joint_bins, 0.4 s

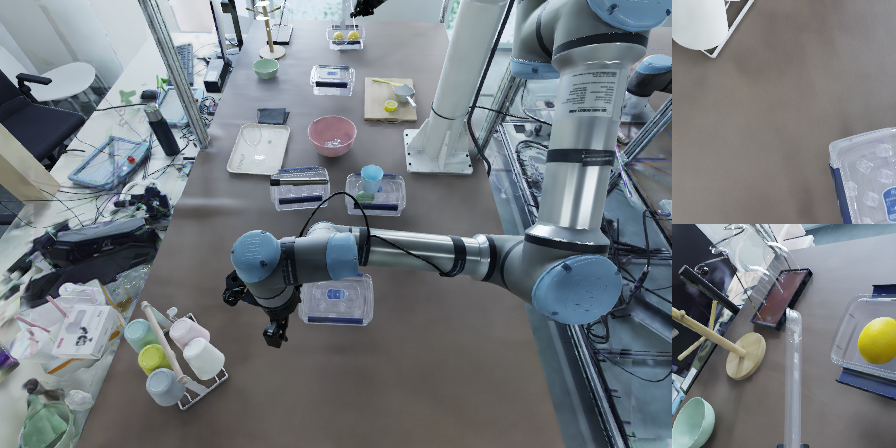R joints 24 -142 122 -27 56 140, 363 -702 243, 73 -21 -64, -66 -46 -60, 11. L joints -94 -93 -91 -77 -137 22, 486 843 251, -6 -3 -100, -23 -97 5, 88. Camera 368 1123 1015, 3 -59 -81, -100 -4 0

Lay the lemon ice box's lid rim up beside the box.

113 134 112 149 119 156 0 128 128 128 128 128 128 255
